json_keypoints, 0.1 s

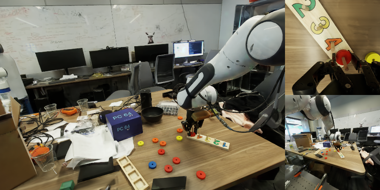R 709 -34 27, 0 0 -100, -4 100 0, 36. Camera 90 385 538, 92 -21 -33, -25 -96 -9
{"arm": {"points": [708.6, -34.2, 146.7, 709.9, -61.5, 26.6, 707.4, -6.0, 26.8]}}

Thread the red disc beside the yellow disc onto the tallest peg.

{"arm": {"points": [708.6, -34.3, 146.7, 710.4, -71.5, 26.5, 706.9, 4.0, 26.8]}}
